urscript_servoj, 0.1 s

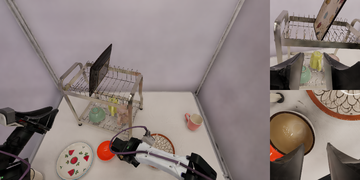R joints 60 97 73 -63 25 105, 196 -46 97, 40 -18 -90, -68 -71 -16, 39. L joints 24 40 47 19 45 -29, 264 289 433, 89 -35 28, -40 -90 16, 33. Camera -51 -56 877, 69 1 -72, 1 -100 0
servoj([1.0493, 1.7008, 1.2722, -1.0938, 0.4394, 1.8413]) # right
rq_move(141) # right
servoj([0.4251, 0.6929, 0.8283, 0.3335, 0.7937, -0.5086]) # left
rq_move(157) # left

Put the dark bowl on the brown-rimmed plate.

servoj([1.0495, 1.7088, 1.2656, -1.0816, 0.4436, 1.8402]) # right
rq_move(143) # right
rq_move(154) # left
